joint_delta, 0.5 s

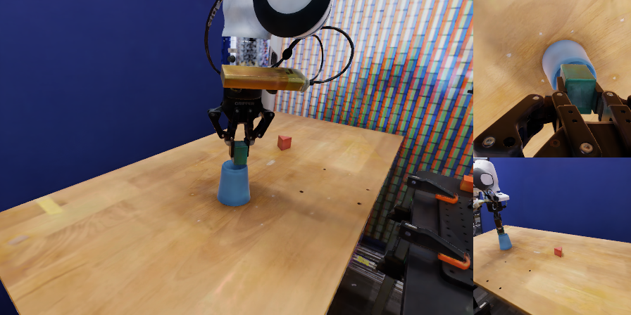R joints 20 19 0 -124 2 145 57, 534 201 120, 0 3 -100, 63 77 3, 28. Camera 242 600 330, 54 -73 -41, -79 -61 3

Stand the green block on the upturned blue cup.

R506521496523479490523472
